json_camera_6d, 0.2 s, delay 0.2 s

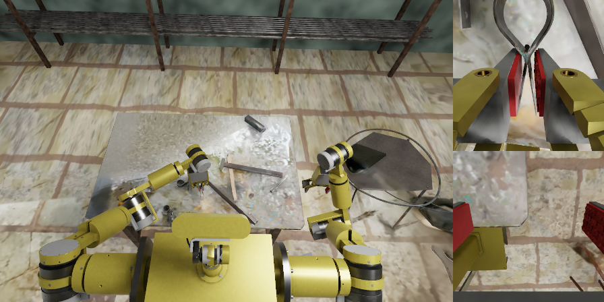R 403 181 1259, -1 53 85, 100 4 -1, 83. L -132 189 1428, 1 55 84, 98 -19 11, 10. Camera 1363, 2 -56 -83
{"right": {"position": [0.403, 0.181, 1.259], "rotation": [0.045, -0.847, 0.530, 0.999, 0.044, -0.014], "gripper": 0.083}, "left": {"position": [-0.132, 0.189, 1.428], "rotation": [-0.217, -0.814, 0.538, 0.976, -0.187, 0.111], "gripper": 0.010}}

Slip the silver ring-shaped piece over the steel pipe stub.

{"right": {"position": [0.403, 0.181, 1.259], "rotation": [0.045, -0.847, 0.530, 0.999, 0.044, -0.014], "gripper": 0.083}, "left": {"position": [-0.134, 0.190, 1.428], "rotation": [-0.194, -0.819, 0.540, 0.981, -0.169, 0.096], "gripper": 0.000}}
